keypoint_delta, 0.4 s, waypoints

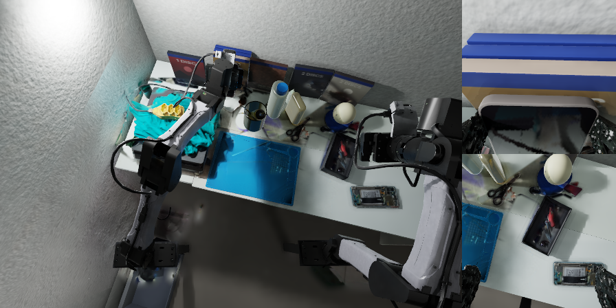R 369 605 234, 1 89 45, 100 -1 1, 94. L -22 770 598, 15 45 88, 98 4 -18, 83. Camera 903, -1 95 33, 100 1 0

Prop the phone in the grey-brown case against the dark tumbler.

L497487490489461518521458513
